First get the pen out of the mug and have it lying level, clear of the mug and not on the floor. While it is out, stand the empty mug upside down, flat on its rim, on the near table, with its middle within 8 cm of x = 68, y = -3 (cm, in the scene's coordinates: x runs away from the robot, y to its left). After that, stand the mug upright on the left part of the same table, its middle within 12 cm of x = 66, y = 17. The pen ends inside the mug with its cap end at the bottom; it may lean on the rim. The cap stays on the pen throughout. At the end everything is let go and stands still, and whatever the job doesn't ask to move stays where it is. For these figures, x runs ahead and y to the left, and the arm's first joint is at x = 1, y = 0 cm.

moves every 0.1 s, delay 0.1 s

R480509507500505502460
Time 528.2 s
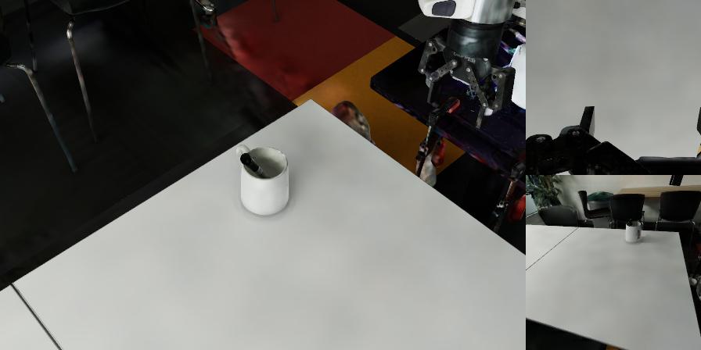C549 R575692445498598481566487426088e654583535

R461518514501511503460
R442527522502516504460
R430533526503519505460
R425535527503520505465
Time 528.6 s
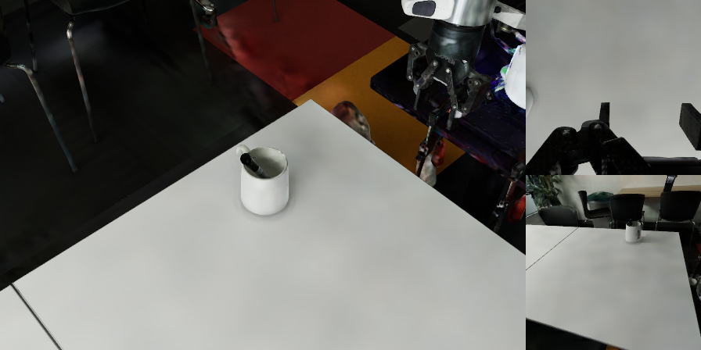C549 R563698450492598482557489418053e649582530

R422535525503520505476
R421535524504521505486
R420536524504521505500
R420536523505521505500
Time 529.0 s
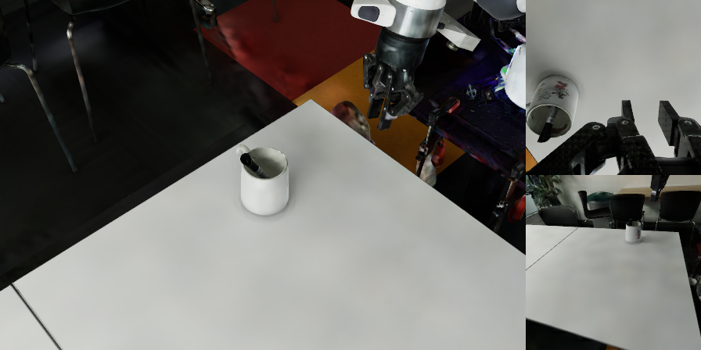C549 R539709459483598487537494407029e634583519

R420536524505521505500
R421537523504520505500
R421538523503520505500
R429540519503517504500
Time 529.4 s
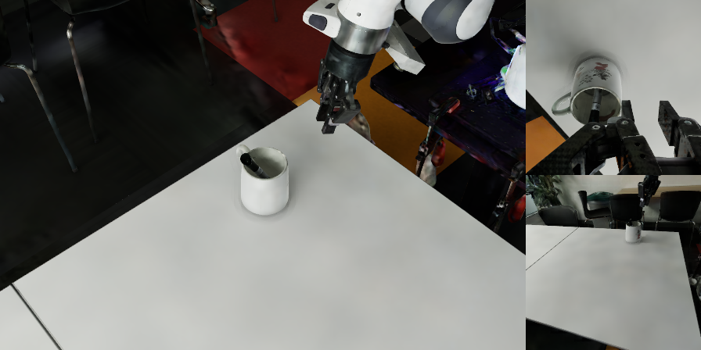C549 R521717466478597493519498402029e620587510

R437541516502514503500
R452538509501510503500
R464534505501507502500
R477522502500504502500
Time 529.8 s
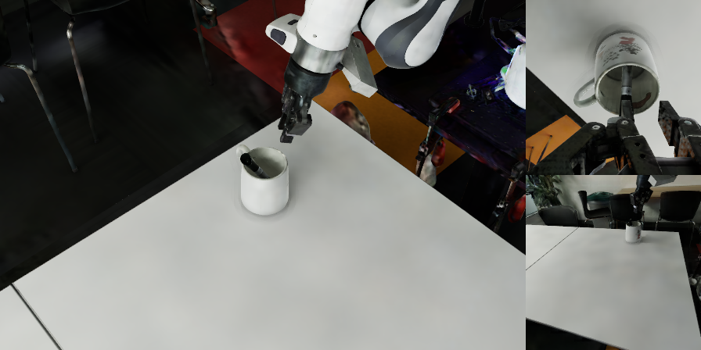C549 R507729470476597498508500400029e608593503

R485511500
R490503500
R494498501
R495498501
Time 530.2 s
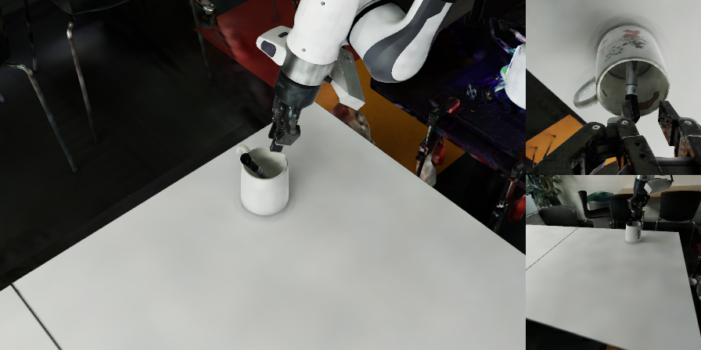C549 R504732470475597499507500400029e603596501

R497499501
hold
hold
hold
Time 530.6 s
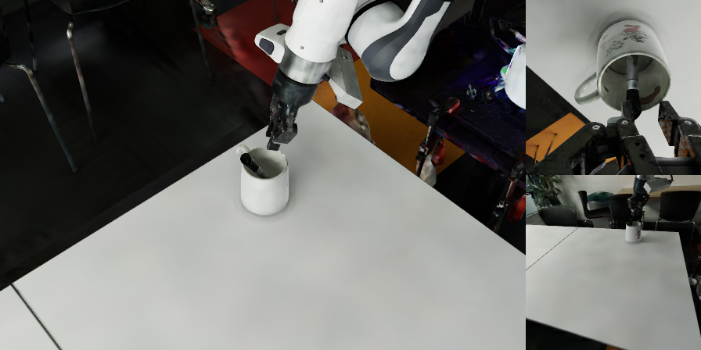C549 R503731470474597498506500400029e603597501

hold
R495511500500501500500
R490521500500502500500
R486528500
R484532499501502499500
R487525498
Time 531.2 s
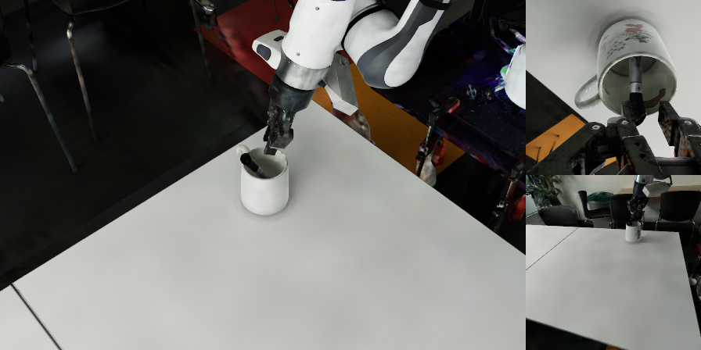C549 R501737471474597499504500400029e599599499

R489522496
R491519496
R493515496
R494514497
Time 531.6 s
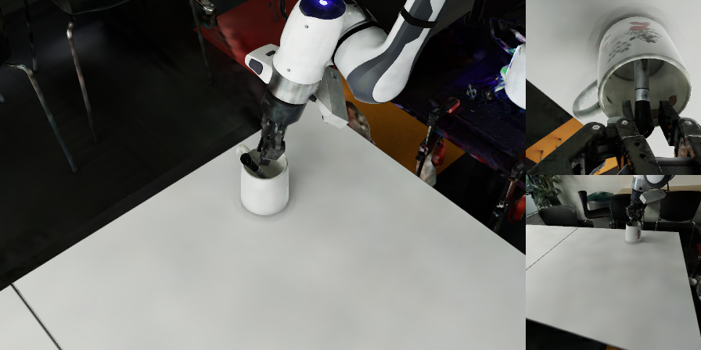C549 R498744471475597500503501400029e595604496

R495512497
R495511496
R496511496
R497508496
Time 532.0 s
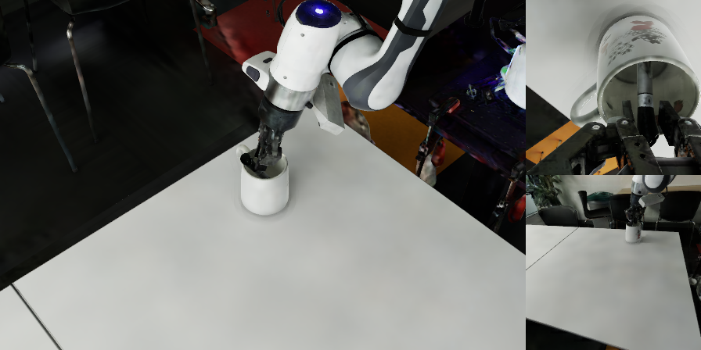C549 R497747471475597500502501400029e592607495

R497508496
R497508497
R497508497
R497506497
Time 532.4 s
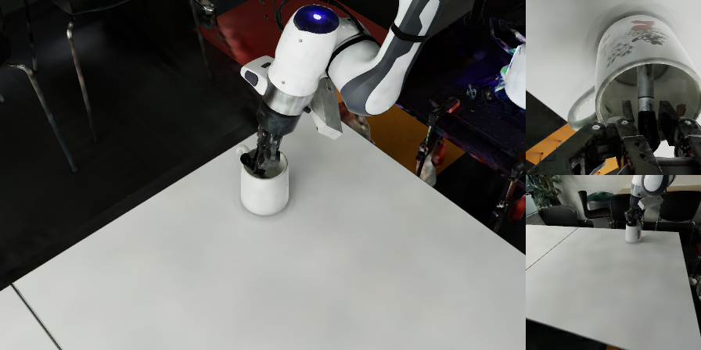C549 R497749471475597500502501400029e591608495

R498504497
R499502497
R499501496
R500500497
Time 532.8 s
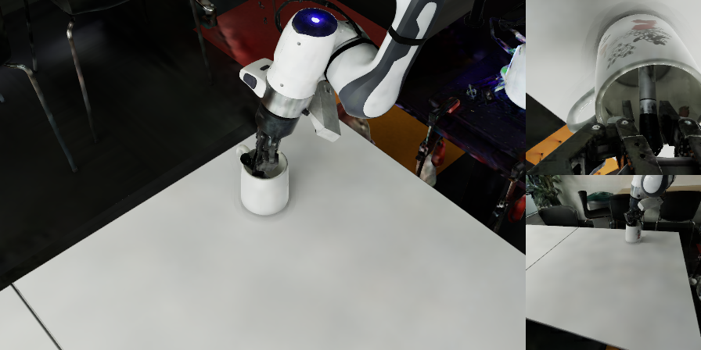C549 R496750471474597500502501400029e590609495

R500500497
R500500498
hold
hold
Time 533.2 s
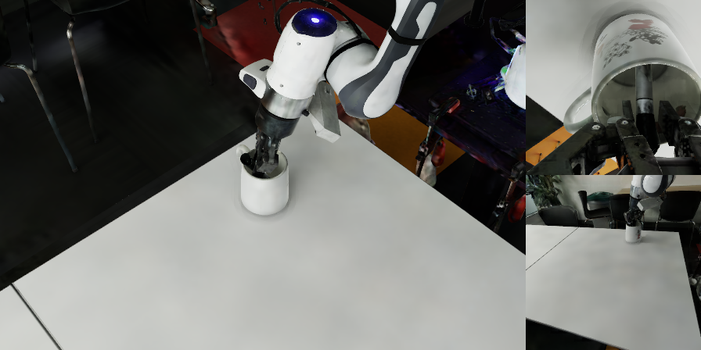C549 R496750470475597500502500400029e590609495

hold
hold
R500500500500500500471
R500500500500500500471
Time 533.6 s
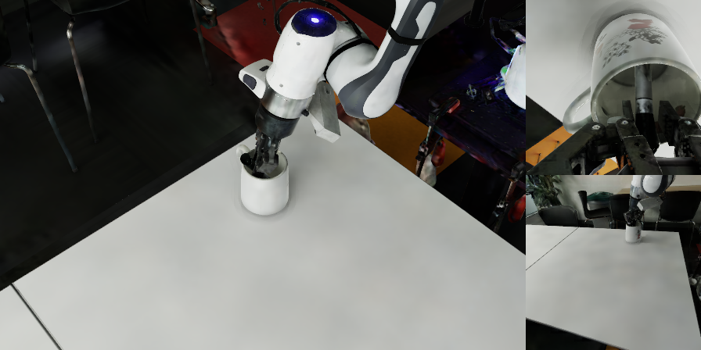C549 R496750470475597499503500400025e590609495

R500500500500500500474
R501500500500500500483
R501500500500500500483
R501500500500500500483
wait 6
R499486500
R498471500
R493452500
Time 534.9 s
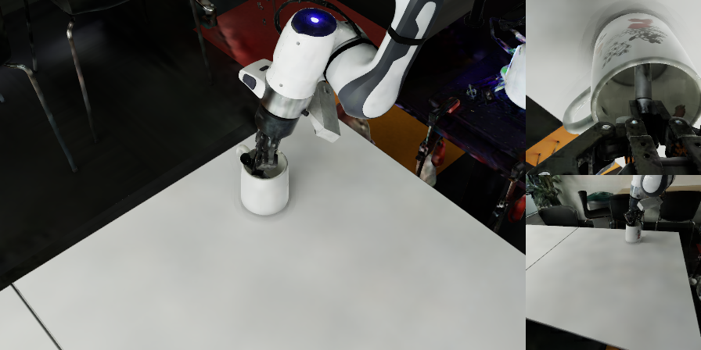C549 R495749470474597499503500400017e591608496

R490438501
R486426503
R483421505
R488427504501503496490
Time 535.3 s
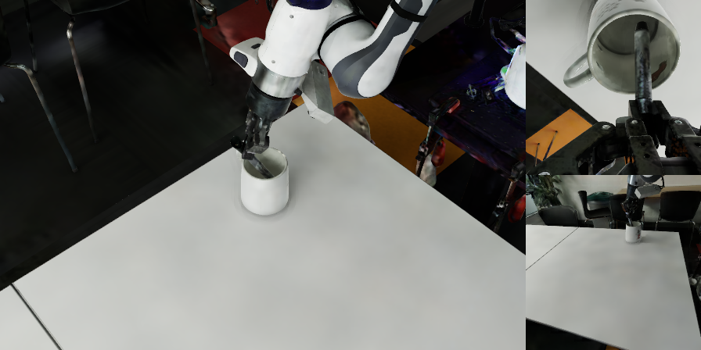C549 R489728468473596498503499400017e597601499

R493435503502504494490
R513461497501510490490
R529483492501514486490
R548507486500520482490
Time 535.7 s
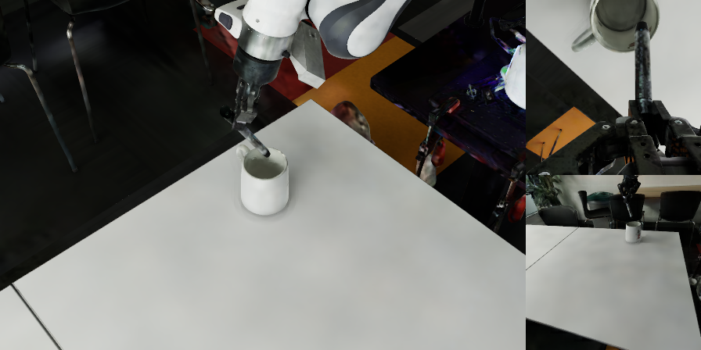C549 R492717466482598499495498400017e601597501

R560522481499524479490
R567530479498526477490
R570534479497528477490
R571537480495528477490
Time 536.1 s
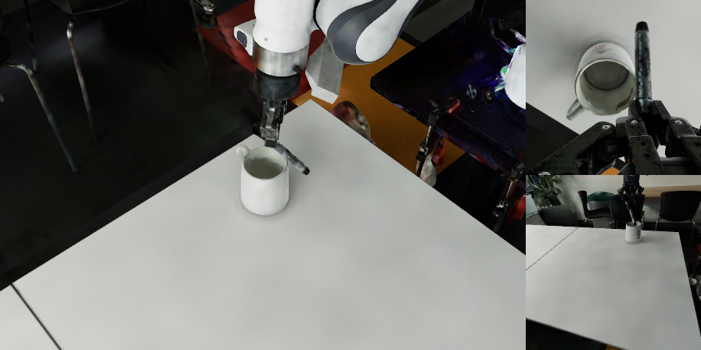C549 R511726458504600496471497404017e602598499

R572537480494528478490
R572536481493528478490
R572535481492528478490
R572534481490528479490
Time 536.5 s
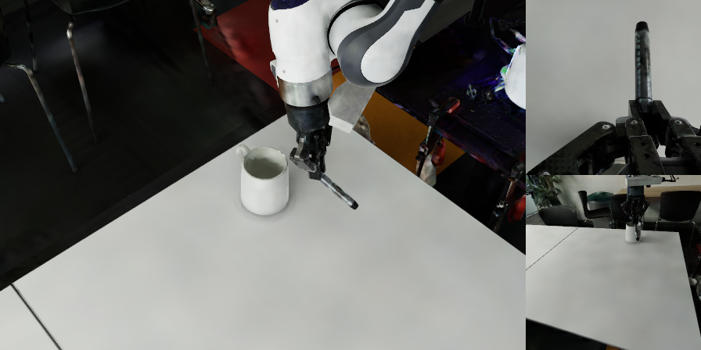C549 R529737451521597484450497414017e601599497

R571533481489528480490
R569534482488527481490
R566535482487526484490
R559536485488523487490
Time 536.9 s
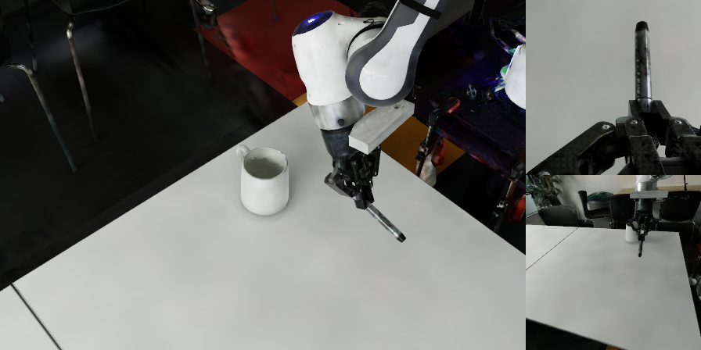C549 R553750442534585460425498434017e598601497

R553537488489521489490
R537536493492515492490
R524536496495510495490
R511532499498506497490
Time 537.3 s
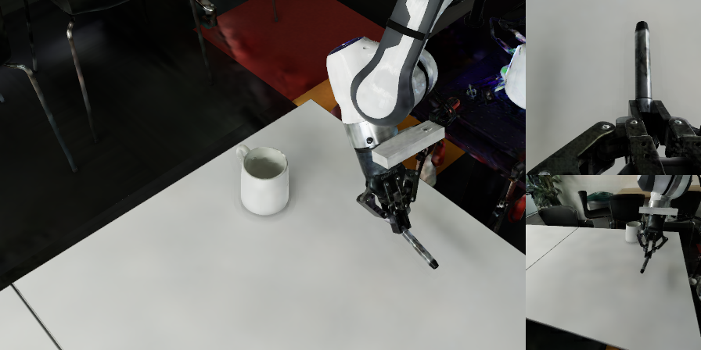C549 R565760439533579448416499445017e594605496

R503529499499504498490
R498521499
R495516498
R495511498
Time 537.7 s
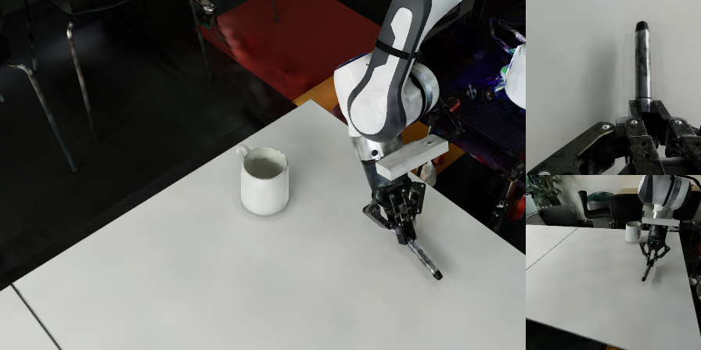C549 R567767440534577446415500447017e589610495

R495508498
R496504499
R496502499
R496501500
